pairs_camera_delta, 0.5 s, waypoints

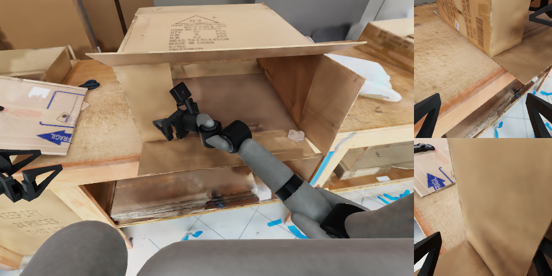R -125 -69 629, -82 -23 53, 55 -60 58, 89. L -390 56 494, 49 -37 79, 86 36 -37, 89. Base. Camera 541, -1 -70 -71

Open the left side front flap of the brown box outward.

R: position x=-13 y=+46 z=-50 rotation rx=+0.2 ry=+0.7 rz=+1.5 grip=+1 | L: position x=-2 y=+5 z=+1 rotation rx=-0.3 ry=-0.1 rz=-0.4 grip=-1 | base forward=+0 left=+0 turn_left=+0.0
